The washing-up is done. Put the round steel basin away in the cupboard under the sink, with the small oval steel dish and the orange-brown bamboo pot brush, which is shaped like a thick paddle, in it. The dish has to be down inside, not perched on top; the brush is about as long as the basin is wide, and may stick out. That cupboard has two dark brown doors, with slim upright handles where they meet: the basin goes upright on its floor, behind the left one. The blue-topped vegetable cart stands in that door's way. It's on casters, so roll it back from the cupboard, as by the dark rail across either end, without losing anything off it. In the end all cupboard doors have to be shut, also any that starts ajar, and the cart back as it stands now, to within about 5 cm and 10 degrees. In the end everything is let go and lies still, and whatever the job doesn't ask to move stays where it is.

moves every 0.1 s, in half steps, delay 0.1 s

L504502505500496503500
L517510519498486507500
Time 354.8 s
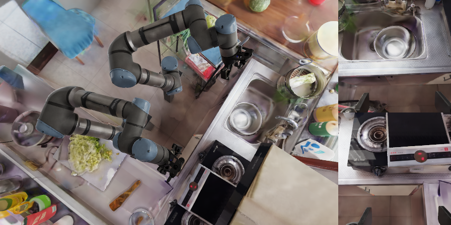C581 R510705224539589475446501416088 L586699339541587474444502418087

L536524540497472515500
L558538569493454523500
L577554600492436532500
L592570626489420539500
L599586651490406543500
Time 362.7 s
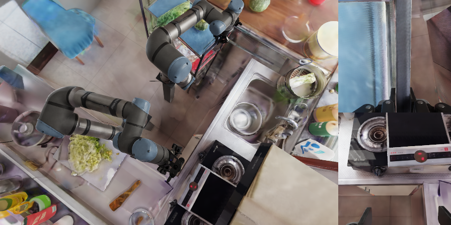C581 R510705224539589475446501416088 L584755422500600500571500430019

L458500527
L458500527
L458500527
L458500527
L457500526
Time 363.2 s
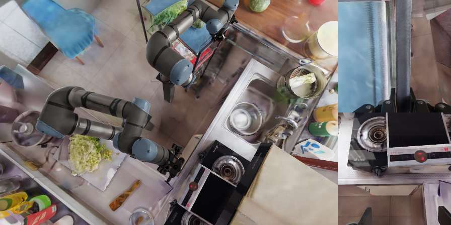C581 R510705224539589475446501416088 L577754427500600500571500430019

L457500526
L457500526
L457500526
L458500527
L460500526
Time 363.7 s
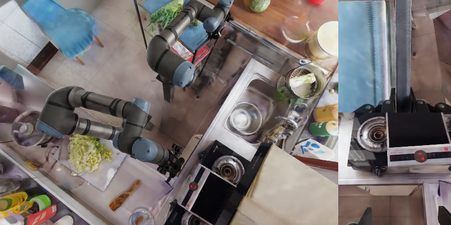C581 R510705224539589475446501416088 L571754431500600499571500430019

L460500526
L460500526
L458500525
L457500526
L457500526
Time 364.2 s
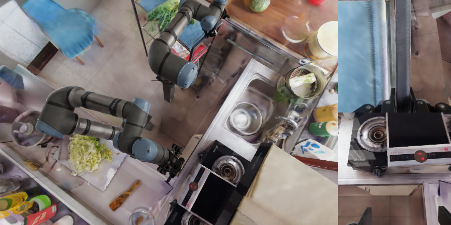C581 R510705224539589475446501416088 L565754435500600499571500430019

L458500527
L458500527
L460500526
L460500526
L458500525
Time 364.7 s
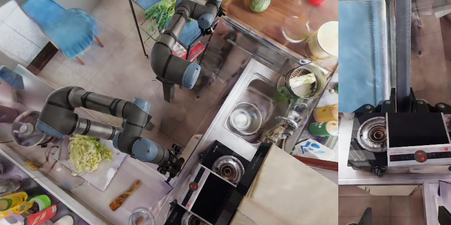C581 R510705224539589475446501416088 L559754439500600499571500430019

L457500526
L457500526
L458500527
L458500527
L458500527
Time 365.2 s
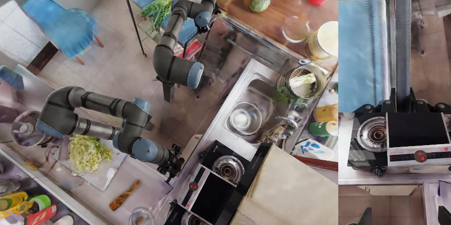C581 R510705224539589475446501416088 L553754443500600499571500430019

L460500526
L460500526
L458500525
L457502526
L457500526
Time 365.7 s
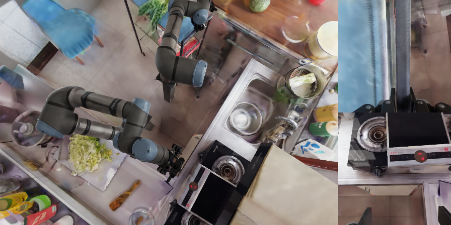C581 R510705224539589475446501416088 L547754446500600499571499430019

L458500527
L458500527
L458500527
L460500526
L458500527
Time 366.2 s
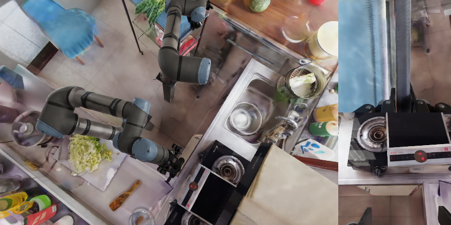C581 R510705224539589475446501416088 L540754451500600499571499430019

L459500529
L459500529
L458500530
L458498530
L458498530
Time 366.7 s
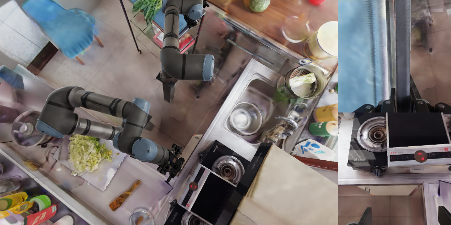C581 R510705224539589475446501416088 L535755454500600499571499430019

L458498530
L459498529
L459498529
L459498529
L459498529
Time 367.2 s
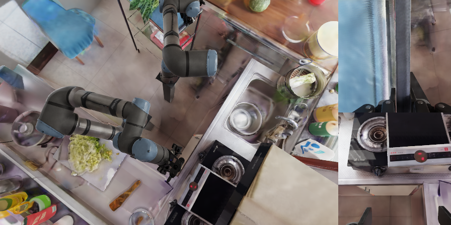C581 R510705224539589475446501416088 L529755458500600499571499430019

L458498530
L458498530
L458498530
L458498530
L459498529
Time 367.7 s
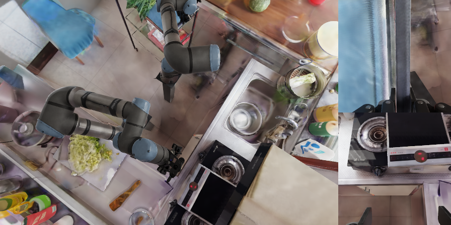C581 R510705224539589475446501416088 L522755462500600499571499430019

L469498522
L478498514
L487500510502500499516
L492500506502500499516
L496500505502500499516
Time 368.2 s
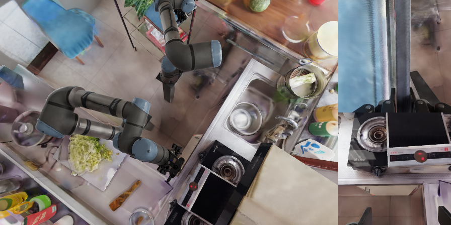C581 R510705224539589475446501416088 L518755465500600499571499430019

L498500504502500499516
L501500502500500500507
hold
hold
hold
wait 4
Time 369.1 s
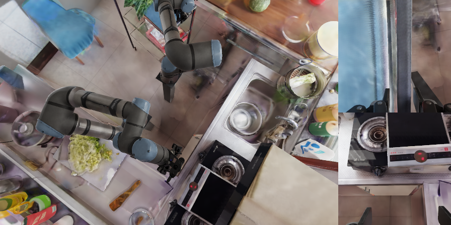C581 R510705224539589475446501416088 L518755465500600500571499430035

L499476498
L499452498
L515414483501506494500
L530382470503512490500
L550362451503520485500
L567352436503526480500
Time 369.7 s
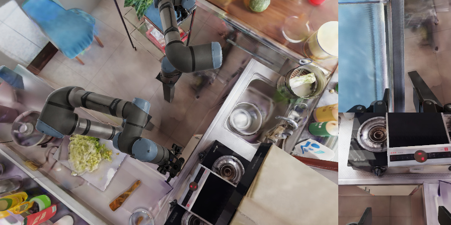C581 R510705224539589475446501416088 L520744463503600500569498428035

L556386444502522483500
L541420458502516486500
L526456475501510492500
L513478487502506496500
L506490495
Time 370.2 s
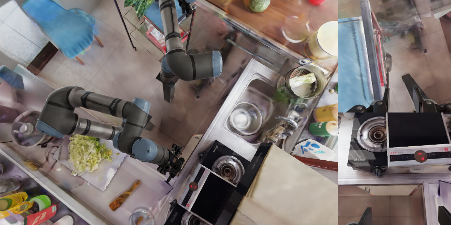C581 R510705224539589475446501416088 L526731457510600500562494422035

L503494498
hold
hold
hold
L505508504499502498500
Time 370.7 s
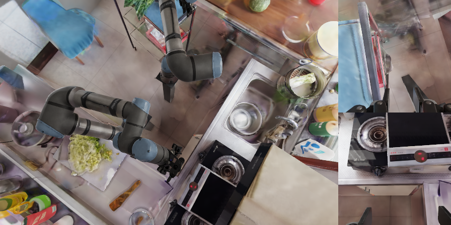C581 R510705224539589475446501416088 L527729456510599500561494421035

L525524506500508497500
L556550510501520492500
L593584509505534486500
L634614503505548481500
L672642483509560475500
L704664456510570470500
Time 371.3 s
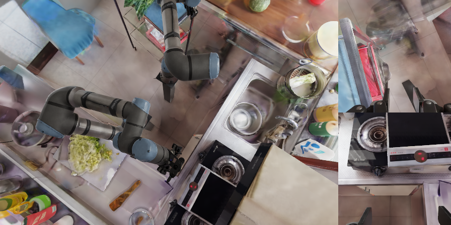C581 R510705224539589475446501416088 L540740458517599500547492412035

L664634454506558475500
L678644423506564472500
L684650385505570471500
L647620399504556476500
L656632359504564472500
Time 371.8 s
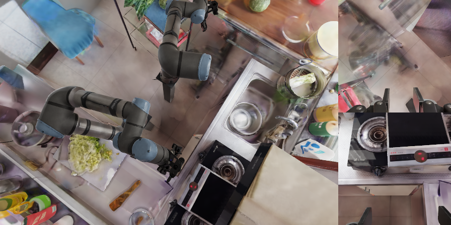C581 R510705224539589475446501416088 L565759449529596497517492402035

L652634321502570470500
L619608347502556476500
L615612312501562472500
L598608287500564470500
L572584325500550477500
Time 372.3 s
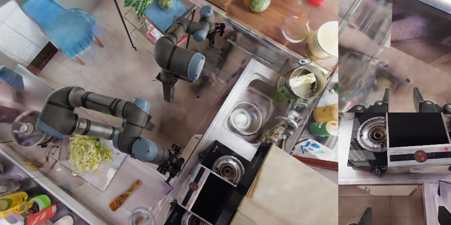C581 R510705224539589475446501416088 L588779424541590486480494402035

L559580305499554476500
L543572300499552476500
L530566297499552476500
L518556314498546478500
L506542354498536484500
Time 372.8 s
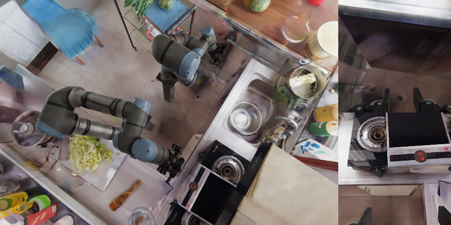C581 R510705224539589475446501416088 L596790394547584473454498411035

L500528402497524490500
L498516441498514494500
L497510470498506497500
L499506486
L498504494
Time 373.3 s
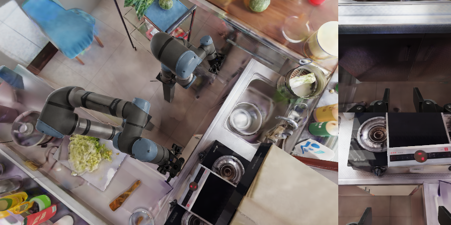C581 R510705224539589475446501416088 L597793383548582468445500417035

L499504496
hold
hold
hold
L501500502
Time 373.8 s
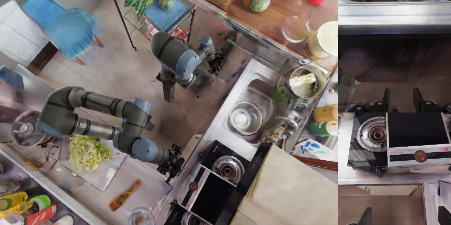C581 R510705224539589475446501416088 L596794382548582468445499417035

L508500504
L519504508502500499500
L533506513500500497500
L548512516501500494500
L561518516499498493500
L572526515498498491500
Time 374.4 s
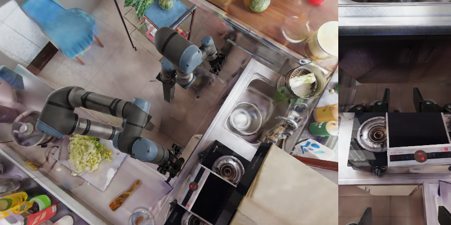C581 R510705224539589475446501416088 L600795383549581468445500416035

L581536510499498488500
L588546505499498488500
L592558497497498487500
L594570488495498486500
L593580476495498486500
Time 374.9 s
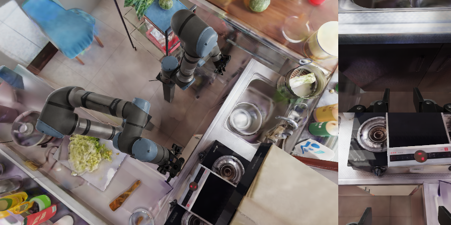C581 R510705224539589475446501416088 L613801384554578467446502416035

L587590463492500486500
L578598450492500486500
L565604437491500485500
L551608425491502485500
L536610416489502486500
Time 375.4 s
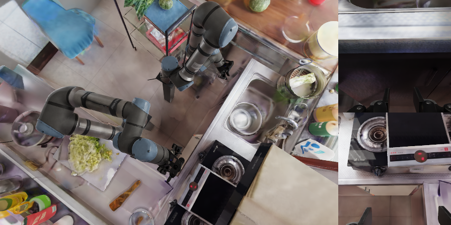C581 R510705224539589475446501416088 L625816378560572464447502415035

L523608409489502486500
L508604405489502489500
L495598405489502489500
L485590408490504490500
L478578413490504490500
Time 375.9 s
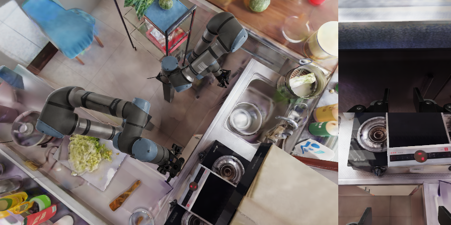C581 R510705224539589475446501416088 L628830365563566460446501416035

L475566426491504492500
L477552437492502493500
L480536455496502495500
L488522471
L493512485
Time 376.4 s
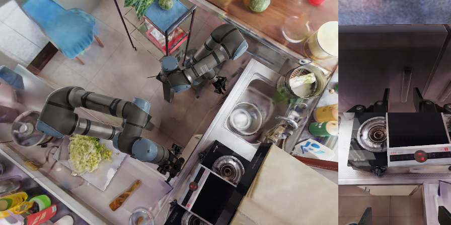C581 R510705224539589475446501416088 L624839355565562456445500417035

L497506492
L500504497
hold
hold
hold
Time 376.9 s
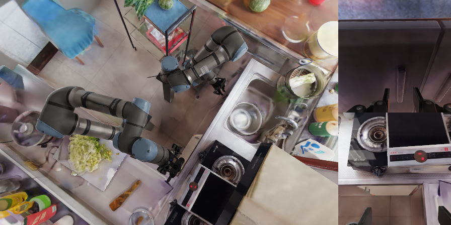C581 R510705224539589475446501416088 L624841353565562456444500417035

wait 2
L506508495498500501488
L513518490498500501488
L516522488498500501488
L518528484
L521530481
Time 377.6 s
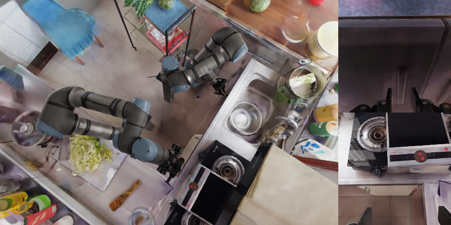C581 R510705224539589475446501416088 L625843352565562456444500417023

L521528481
L521520484
L517512487
L513506490
L508504494
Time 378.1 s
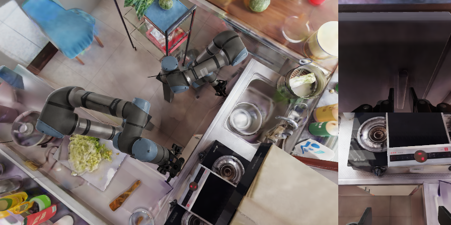C581 R510705224539589475446501416088 L628846350565562456444499417023

L503502498500500500476
L502500499500500500476
L500500500500500500476
hold
L500500500500500500486
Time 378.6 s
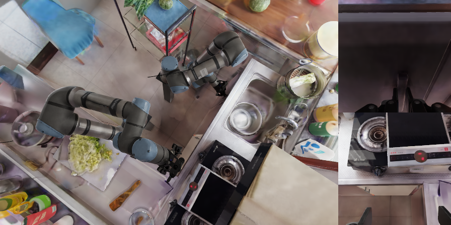C581 R510705224539589475446501416088 L629846349565562456444499417013

L500500500500500500488
L500500500500500500488
L500500500500500500487
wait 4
L495500504
L491500507500504500490
L481500515500508500490
L472500522500512500490
L467500526500514500490
L464500528500516500490
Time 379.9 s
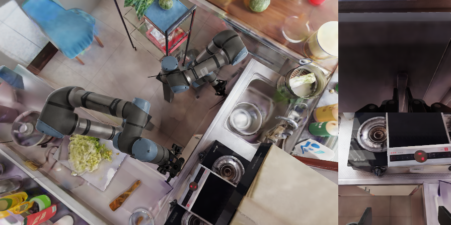C581 R510705224539589475446501416088 L627846350564562454442499419012

L463500531500516500490
L463500534500516500490
L463500534500516500490
L463500537500516500490
L463500537500516500490
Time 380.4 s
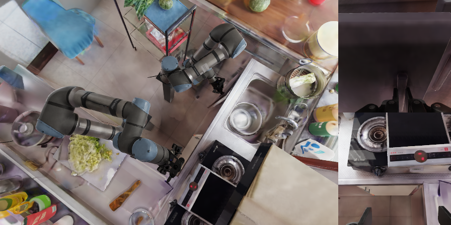C581 R510705224539589475446501416088 L621846355559561448435499424012

L464500538500516500490
L464500538500516500490
L469500532500514500490
L470500533500514500490
L471500535500514500490
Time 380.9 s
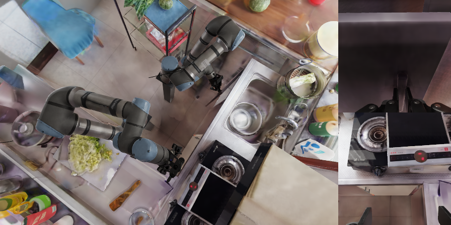C581 R510705224539589475446501416088 L616846360555561444429499430012

L471500538500516500490
L469500539500516500490
L469500542500516500490
L467500543502516499490
L467500543502516499490
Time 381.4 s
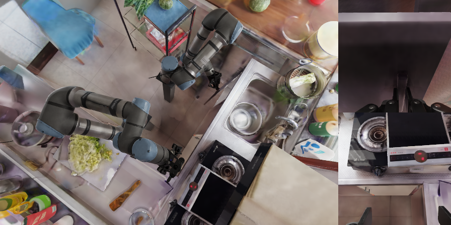C581 R510705224539589475446501416088 L612846365550561439423499436012

L472500539502514499490
L474500538502514499490
L475500540500516500490
L475500540500516500490
L475500542500516500490
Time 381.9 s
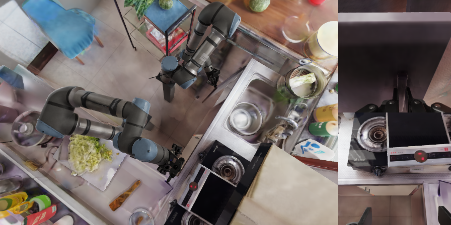C581 R510705224539589475446501416088 L608846370546561435419499442012

L474500545501518502490
L474500545503518500490
L473500546503518500490
L478500540502514499490
L483500531502510499490
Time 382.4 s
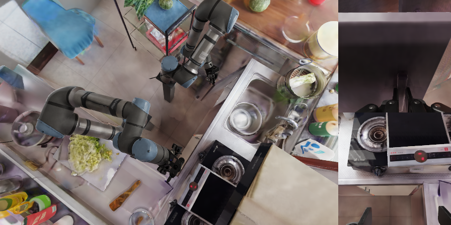C581 R510705224539589475446501416088 L604846376539561432414499449012

L490500520500506500490
L494500512500504500514
L496500508500502500511
L498500504500502500511
L498500504500500500511
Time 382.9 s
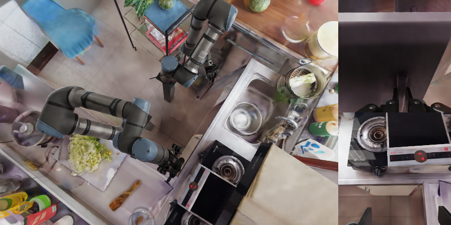C581 R510705224539589475446501416088 L602846379537561430412499453013

L500498503500500500509
hold
hold
hold
hold
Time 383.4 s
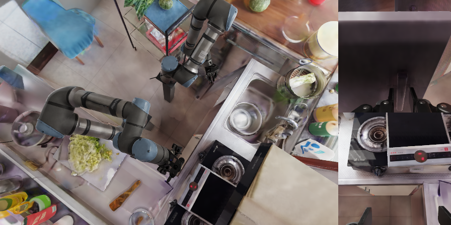C581 R510705224539589475446501416088 L602846380537561430412499453023

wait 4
L498482507504500502500
L496464518508500504500
L498440527520500510500
L501420534531500517500
L506410534540500522500
L510406530547500524500
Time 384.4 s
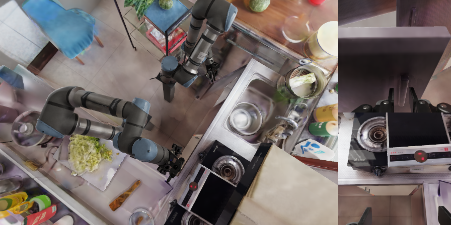C581 R510705224539589475446501416088 L602838383534569436412499453023

L514404527551500526500
L515404526552500528500
L517404525555498528500
L518402524555498528500
L527410509555498528480
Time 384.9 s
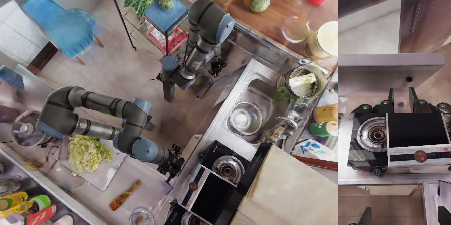C581 R510705224539589475446501416088 L604824387522588457412499453023

L534418494555500528480
L538440481546500523480
L538458471537500519490
L536474465528500514490
L532484463523500510500
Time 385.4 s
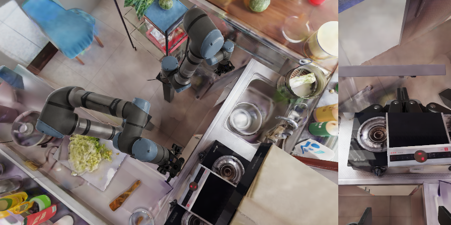C581 R510705224539589475446501416088 L609815386510597480412499453004

L531490461520500510500
L531494461519500508500
L526498465516500508496
L524506466513500507514
L524512466513500507500
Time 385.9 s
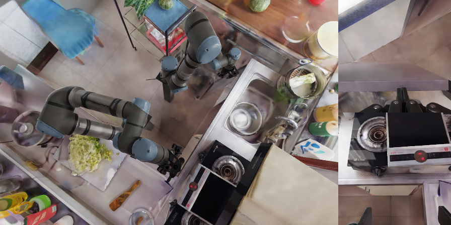C581 R510705224539589475446501416088 L613814381506599489412500453004

L524518466513500507500
L524522466513500507500
L523522467511500507494
L521522471511500507486
L516524478508500504486
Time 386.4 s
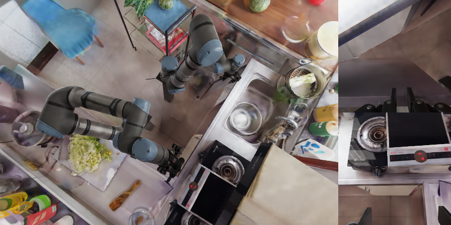C581 R510705224539589475446501416088 L617816375502600496412500453018

L511526484505500504486
L507528489504500502494
L505526494
L505526496
L503524498
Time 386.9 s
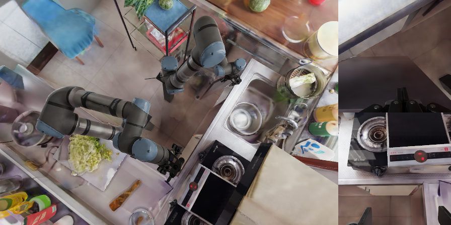C581 R510705224539589475446501416088 L618820374500600499412500453004

L503522498
L503520498
L502518499
L502518499
L502516499
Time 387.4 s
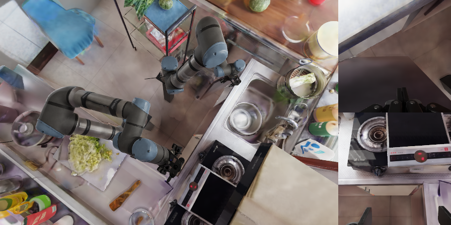C581 R510705224539589475446501416088 L618823373500600499412500453004

L500514497
L500514497
L500512497
L500512497
L500512497
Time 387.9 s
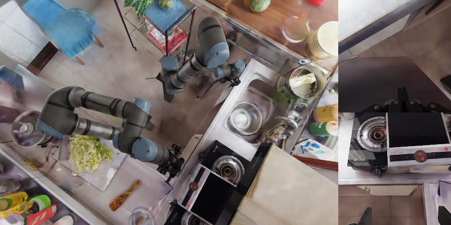C581 R510705224539589475446501416088 L618824373500600499412500453004

L500510497
L499510498
L499510498501500502496
L499510498501500502514
L499510498
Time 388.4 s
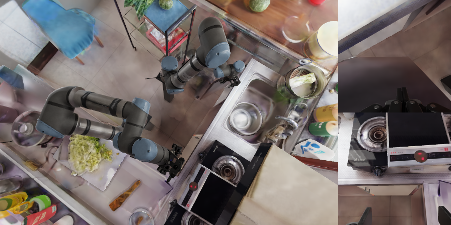C581 R510705224539589475446501416088 L618826373500600499412500453004

L502510499
L502510499
L502508499500500500494
L502506499500500500486
L502504499500500500486
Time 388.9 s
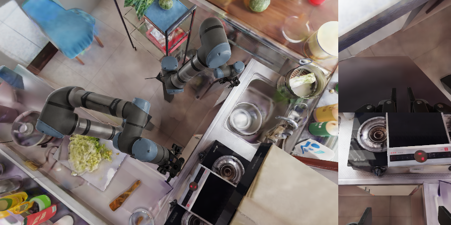C581 R510705224539589475446501416088 L618827373500600499412499453018

L502504499500500500486
L502502499500500500494
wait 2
L499500511500502500500
L496500524500504500496
L491500535500508500514
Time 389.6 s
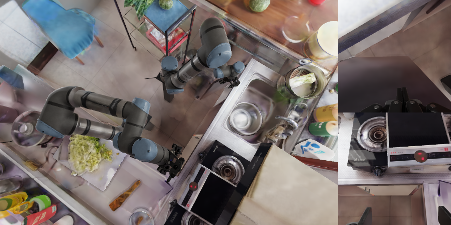C581 R510705224539589475446501416088 L618827373500600499412499453004

L490500536500508500500
L488498540500510500500
L489498544500510500500
L488498547500510500494
L488498550500510500486
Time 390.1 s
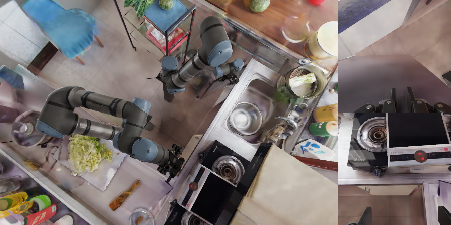C581 R510705224539589475446501416088 L617828378499600499410499457018

L488498550500510500486
L488498550500512500486
L487496548500512500495
L490496549502512499500
L490496549502512499500
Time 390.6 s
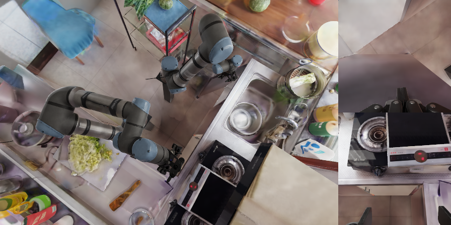C581 R510705224539589475446501416088 L615828386499600499407499462003

L491498550502512499500
L491498550500512500496
L492498552500514500514
L492498552500514500500
L491498550500514500500
